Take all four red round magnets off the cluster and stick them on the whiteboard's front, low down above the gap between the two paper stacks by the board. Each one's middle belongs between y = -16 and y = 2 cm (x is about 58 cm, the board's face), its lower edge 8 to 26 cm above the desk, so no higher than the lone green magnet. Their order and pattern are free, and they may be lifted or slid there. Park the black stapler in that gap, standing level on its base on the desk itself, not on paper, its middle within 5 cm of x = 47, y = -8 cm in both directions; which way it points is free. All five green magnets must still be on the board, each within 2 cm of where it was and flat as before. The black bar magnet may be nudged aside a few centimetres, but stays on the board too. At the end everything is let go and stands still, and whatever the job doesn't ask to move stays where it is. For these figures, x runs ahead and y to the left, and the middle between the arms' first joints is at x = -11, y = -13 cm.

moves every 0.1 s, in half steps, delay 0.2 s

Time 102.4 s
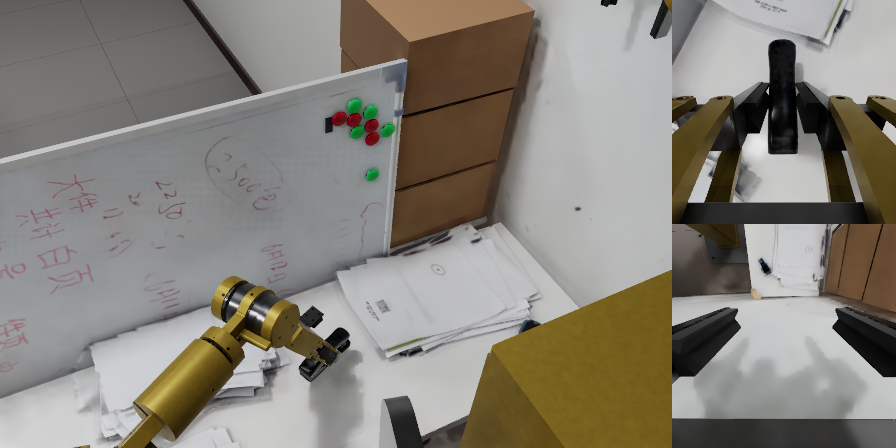C546 R607619468500600501459499591091e611564414 L493756421530587539580500440027e441673321

L494526561500464500490
L496542551500474500490
L500540529500486500490
L501534512
L503520503
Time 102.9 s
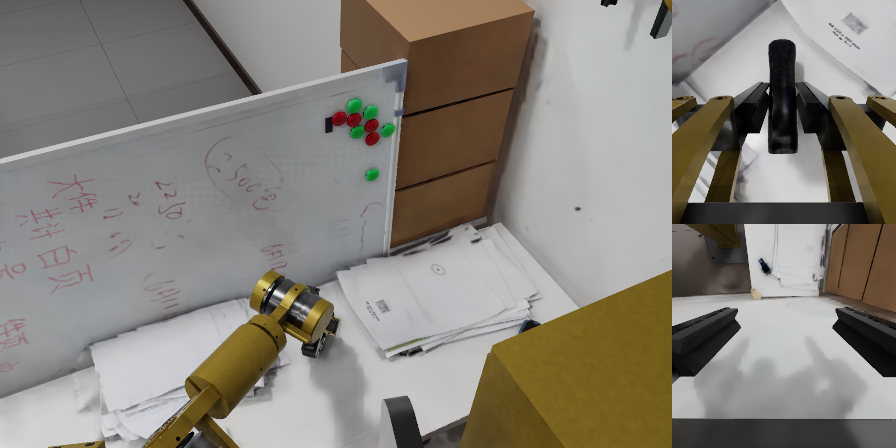C546 R607619468500600501459499591091e611564414 L490763436517587547594500467027e453670327

L502508501
L502502501500500500525e492492507
L500500500500500500525e490492507
L495500502501502503519
hold
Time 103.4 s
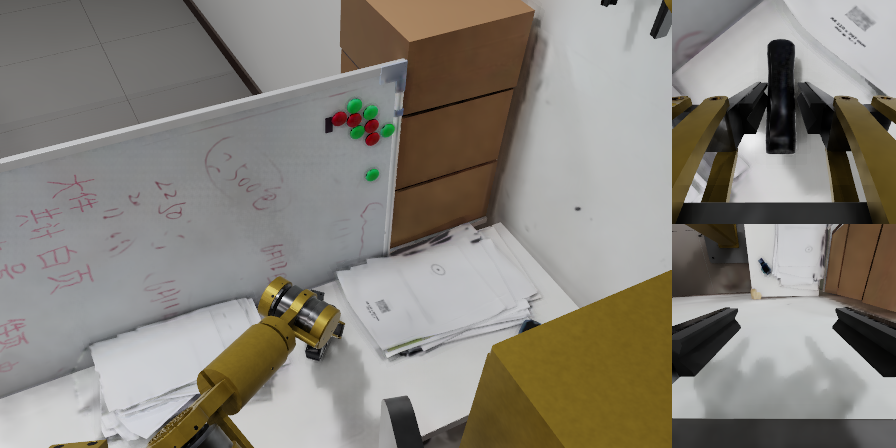C546 R607619468500600501459499591091e611564414 L492767437517587547595499468040e456668328

hold
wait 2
L497478488
L491456476
L489424475506504505500
L486404472510508511500
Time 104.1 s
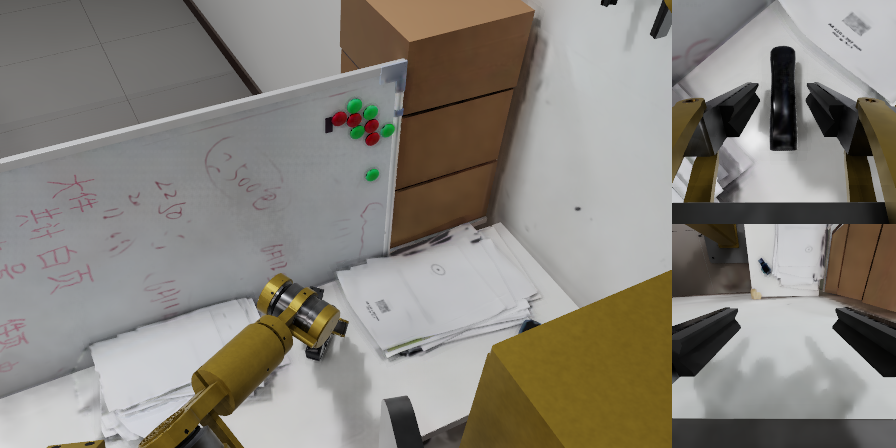C546 R607619468500600501459499591091e611564414 L491761435516586548594501467050e452669327

L502388492524520524485
L508380512534528537485
L512380523538534546490e481492502
L516376532541536550500e479488508
L516378532543538550500
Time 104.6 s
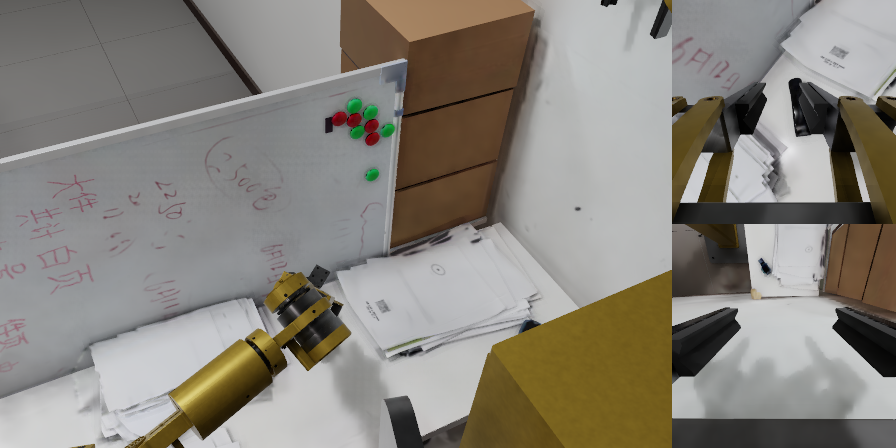C546 R607619468500600501459499591091e611564414 L491732435505576565582535454035e442672322

L517374534544538549500
L514378533541536550500
L514378533541536550500
L514376533544536549500
L511376534544534549500
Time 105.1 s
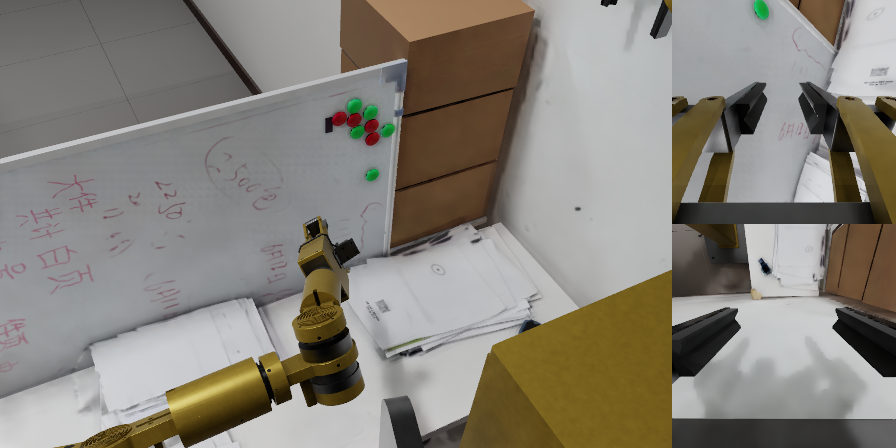C546 R607619468500600501459499591091e611564414 L495701443502548588541579455035e436668325

L509378537541534550500e437446522
L508382541539532549500e435436523
L505412562531522534500
L504448579520514520500
L500474568508504510500
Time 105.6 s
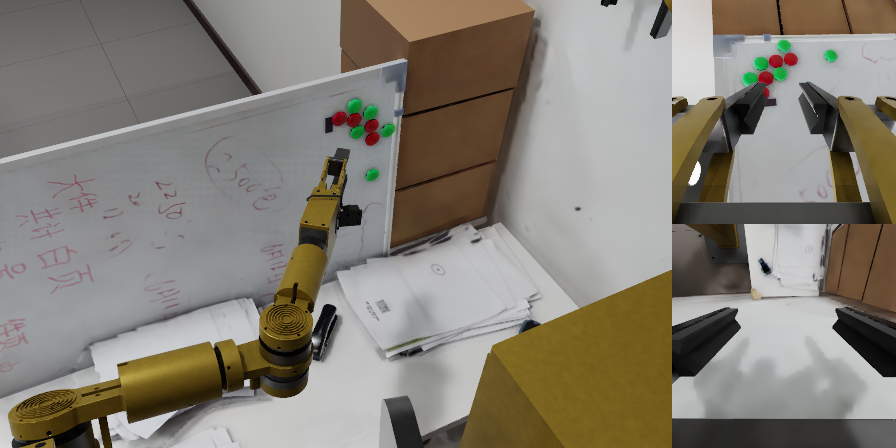C546 R607619468500600501459499591091e611564414 L500669453519516597490598485035e423657329

L501488551
L506496531
L501498516
L502498505
hold
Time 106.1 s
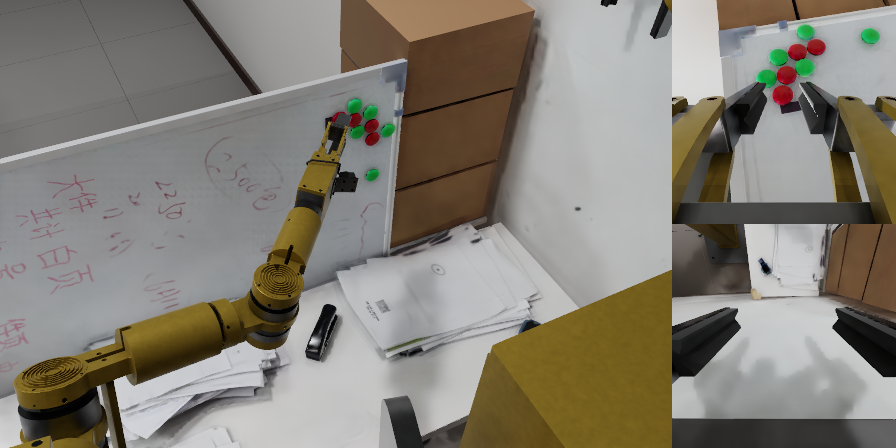C546 R607619468500600501459499591091e611564414 L501665467522512597483598492035e425651334

hold
hold
L507504519
L515508535
L508502526
L500498513
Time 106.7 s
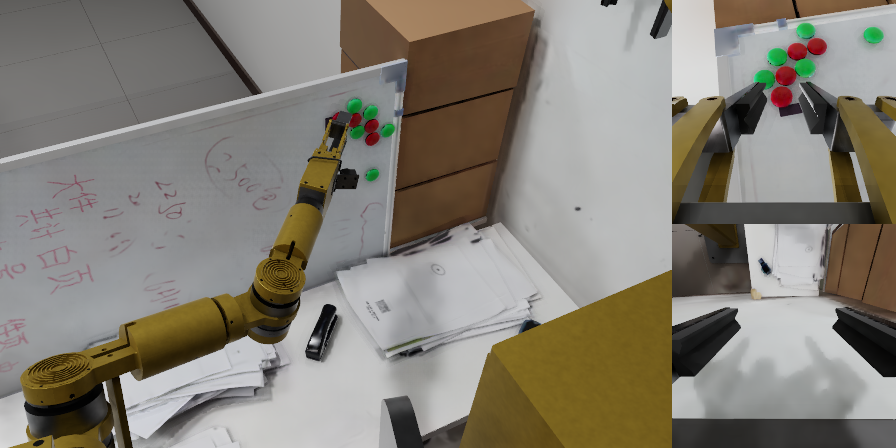C546 R607619468500600501459499591091e611564414 L502666471521512597483598491035e427651336

L495498511
L495498511
L498498505
hold
hold
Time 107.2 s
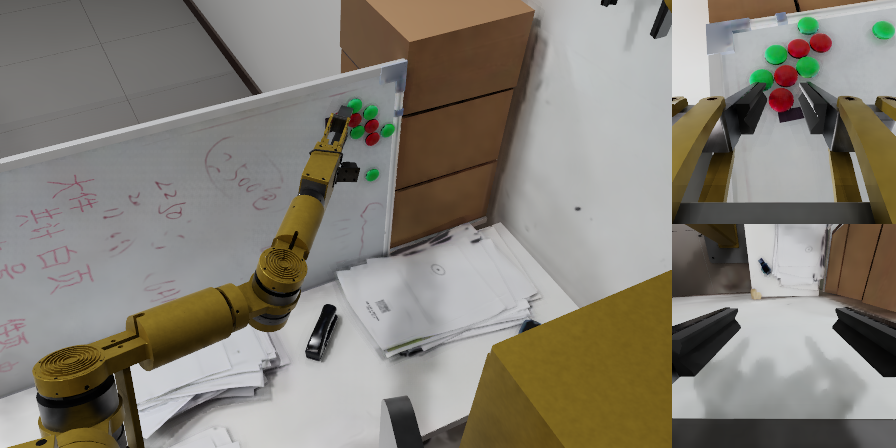C546 R607619468500600501459499591091e611564414 L502665473522512597483598492035e429650337

hold
L500500500500500500484
L500500500500500500484
L500502496500500500489
L502502490500500500494
L492516488500500500494
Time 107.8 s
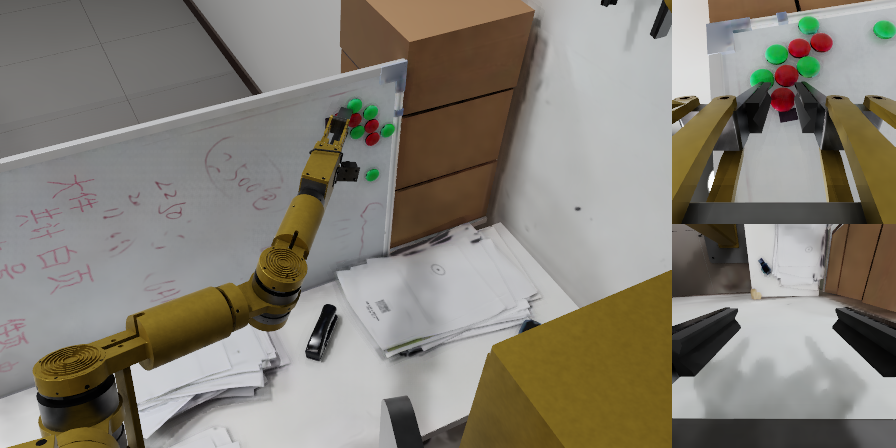C546 R607619468500600501459499591091e611564414 L502665473522512597483598492025e429650337

L479528488500500500494
L452562480498500499504
L429588472
L413606465
L410610461
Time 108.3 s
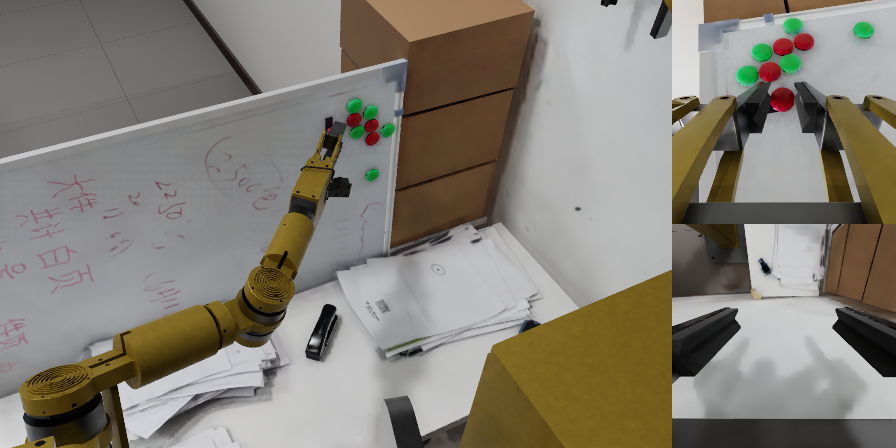C546 R607619468500600501459499591091e611564414 L497673469523511597484598493025e425654332

L410612461
L413612460
L420600463
L429588468
L446564480
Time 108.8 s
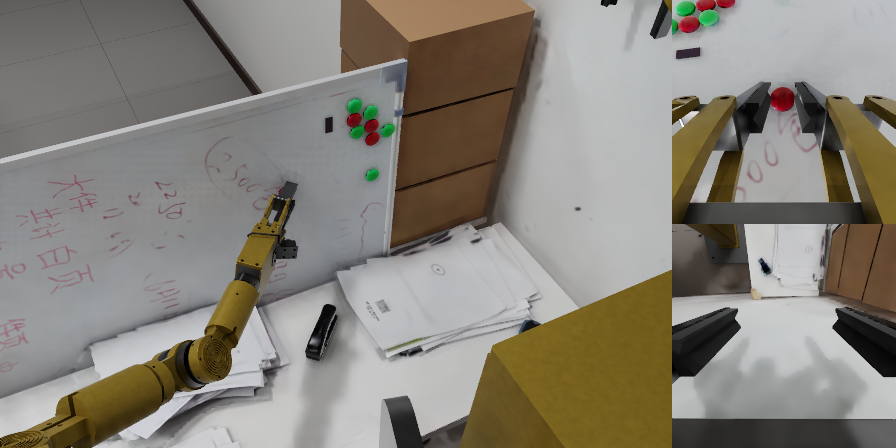C546 R607619468500600501459499591091e611564414 L474701459523511597485599492025e415662318

L462546487
L478526495
L489512499
L497504501500500500514
L499502502500500500511
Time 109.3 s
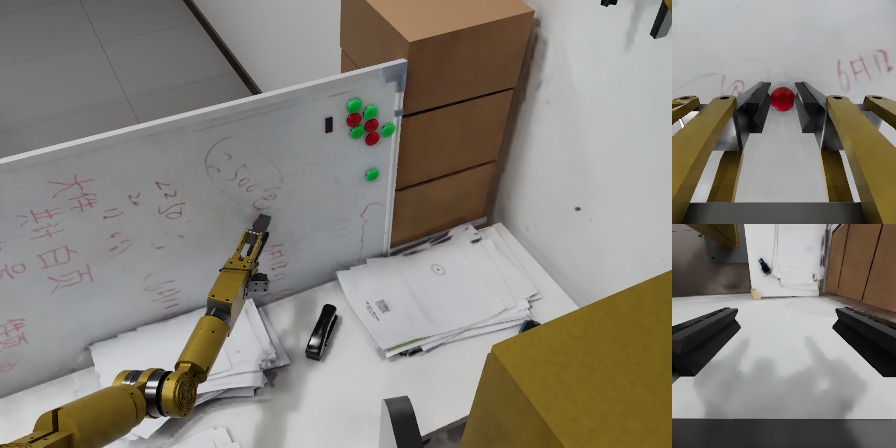C546 R607619468500600501459499591091e611564414 L465712455522512597483598491025e413663316

L500500500500500500508
hold
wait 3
L516496485
L530492472499500502500
L559474492497500507500
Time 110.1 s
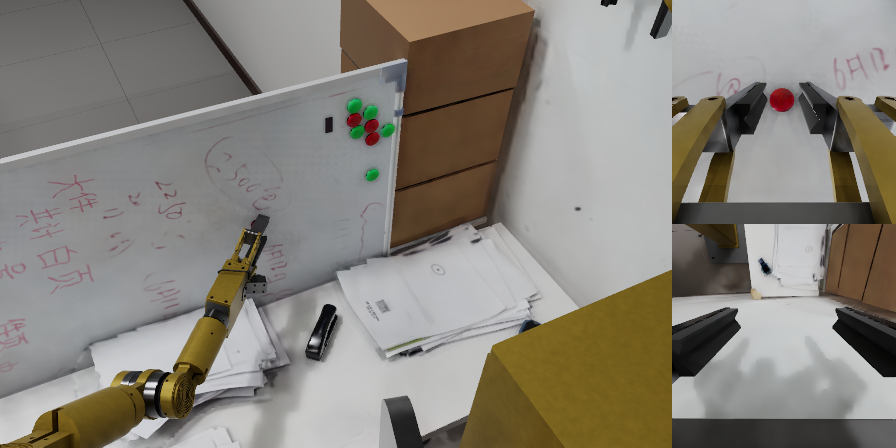C546 R607619468500600501459499591091e611564414 L465712455522512597482598492035e414663316

L586456515492502512500
L603444529491502511500
L604438537492502512500
L612434540492504512500
L611430542492504512500
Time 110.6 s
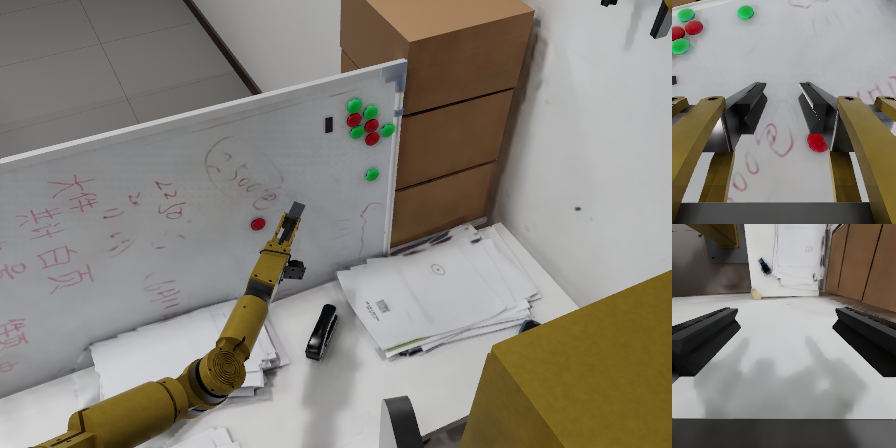C546 R607619468500600501459499591091e611564414 L485702458520521596469594486035e420663320

L611426542493504515500
L611428542493504515500
L601434539494504513500
L588440538495504511500
L557462539499502506500
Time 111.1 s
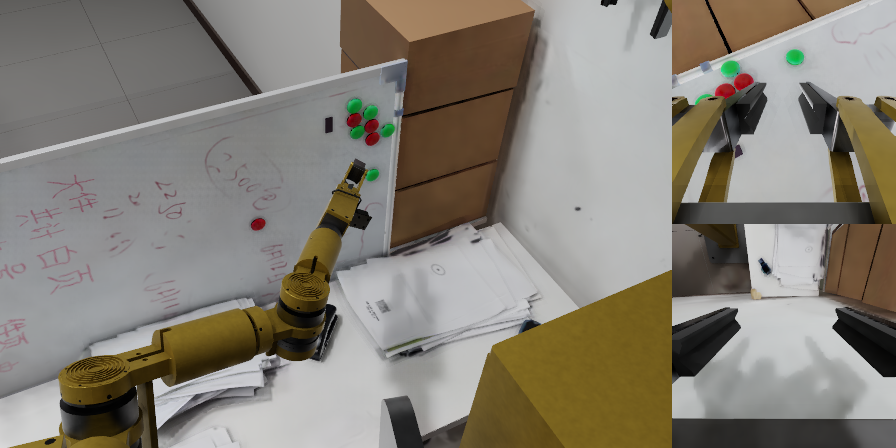C546 R607619468500600501459499591091e611564414 L508689468519531593457588479035e436653337

L530478540
L513494526e523482513
L507496514e512486508
L501496507
hold
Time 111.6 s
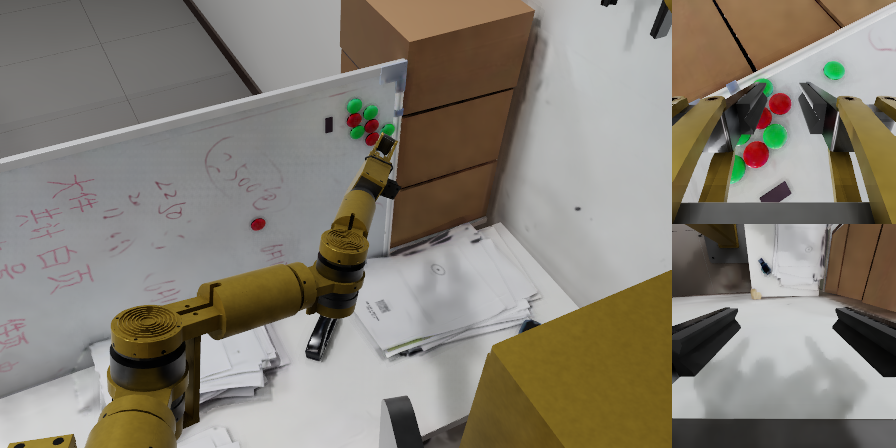C546 R607619468500600501459499591091e611564414 L518682477518533593453586479035e448644345

hold
hold
L496500509
L494500517
L495498515
L498498510
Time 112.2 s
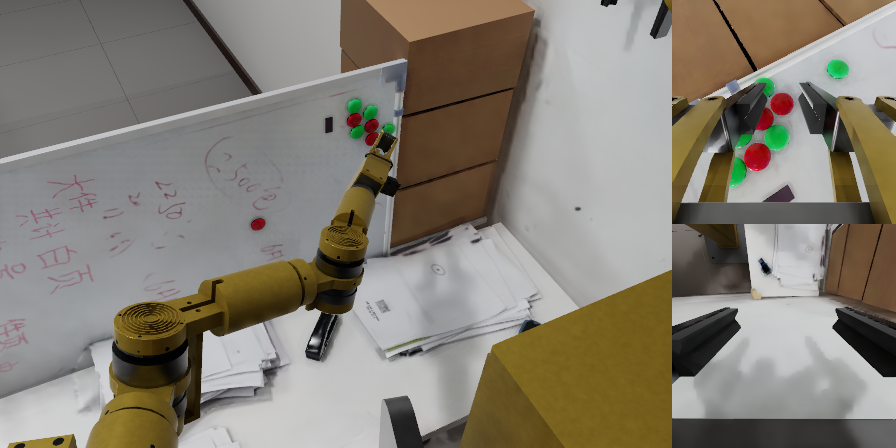C546 R607619468500600501459499591091e611564414 L518682478518533593453586479035e449643346

L498498504
hold
hold
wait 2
L500500500500500500484
L500500500500500500484
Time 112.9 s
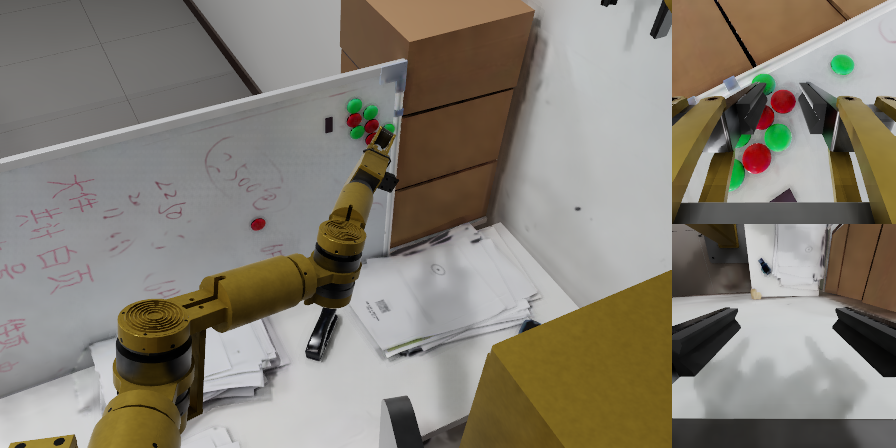C546 R607619468500600501459499591091e611564414 L517682480518533593453586479035e449643346

L489508491500500500489
L479518479500500500495
L446542469500500500495
L415560464498500499494
L397572460498498499504
